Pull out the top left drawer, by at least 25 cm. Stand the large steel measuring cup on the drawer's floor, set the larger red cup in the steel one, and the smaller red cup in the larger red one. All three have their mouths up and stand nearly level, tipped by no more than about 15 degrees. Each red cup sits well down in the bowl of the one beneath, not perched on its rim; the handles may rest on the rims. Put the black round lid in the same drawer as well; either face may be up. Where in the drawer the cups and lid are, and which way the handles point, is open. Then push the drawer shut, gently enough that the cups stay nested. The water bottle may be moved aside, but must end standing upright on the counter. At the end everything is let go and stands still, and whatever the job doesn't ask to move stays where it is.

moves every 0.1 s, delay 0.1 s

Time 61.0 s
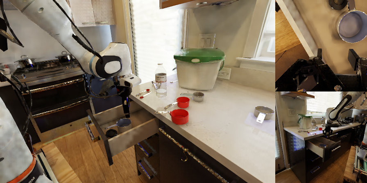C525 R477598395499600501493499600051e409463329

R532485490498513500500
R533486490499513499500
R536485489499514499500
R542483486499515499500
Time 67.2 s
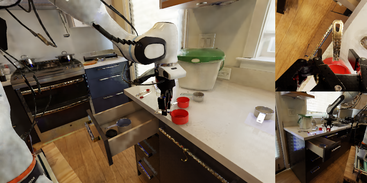C525 R521587376501600500546500589051e423468333

R503513505
R503510505
R503507505
R503505506
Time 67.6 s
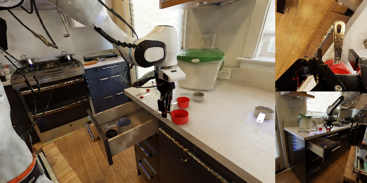C525 R521589376501600499546500589051e424468334

R503505506
R503505505
R503503503
R504501502
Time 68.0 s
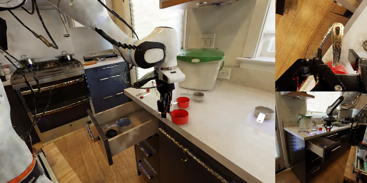C525 R521590377500600500547500588051e424468335

R504499501
R503498500
R502499499
hold
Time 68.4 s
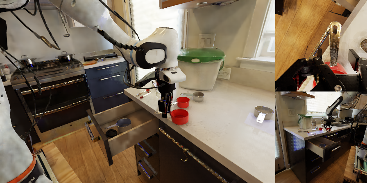C525 R522590378500600500547500588051e425469335

hold
hold
R498500500
R498500500
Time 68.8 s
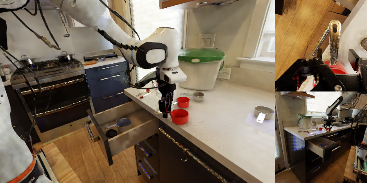C525 R522590378500600500547500588051e425469335

R498500499
hold
R498500499
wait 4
R500499500500499500460
R500499500500499500460
